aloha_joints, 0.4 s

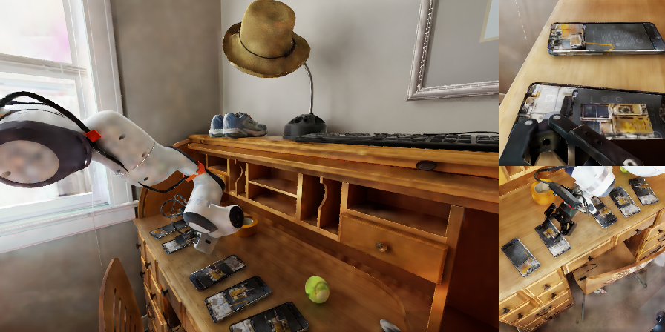R joints -27 64 18 -77 47 113 47, 688 36 199, 4 87 -50, 100 -5 0, 82. Camera 232 -642 638, 78 60 -19, 61 -79 0
[-0.472, 1.115, 0.313, -1.339, 0.819, 1.972, 0.813, 0.97]

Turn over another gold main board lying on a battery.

[-0.470, 1.128, 0.310, -1.335, 0.819, 1.980, 0.805, 0.96]
